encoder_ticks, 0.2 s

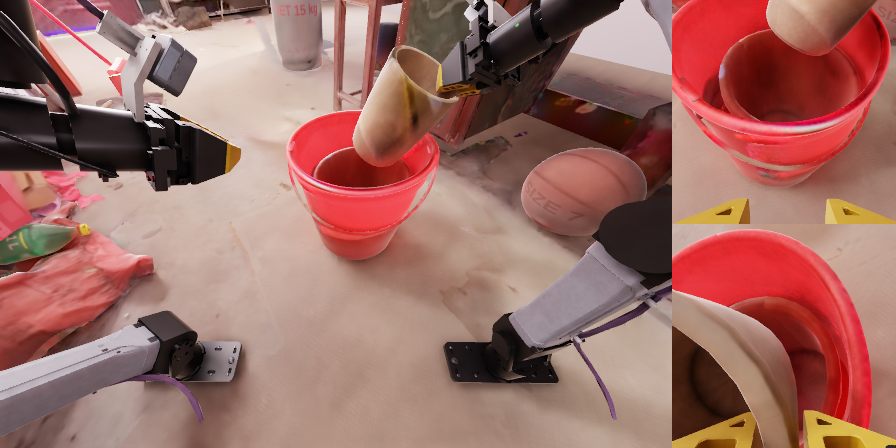R joints 12 95 127 -81 -21 8, 351 -176 399, 52 48 -70, 31 -88 -37, 12. L joints -31 49 79 -58 15 2, 177 152 393, 59 -66 -46, -71 -70 9, 25. Camera -88 9 562, 64 1 -77, 0 -100 -1
2185,3134,3491,1130,1804,2144,12,1695,2604,2945,1384,2221,2070,25

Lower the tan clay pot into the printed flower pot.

2228,3162,3513,1131,1850,2149,0,1710,2609,2927,1448,2197,2052,26
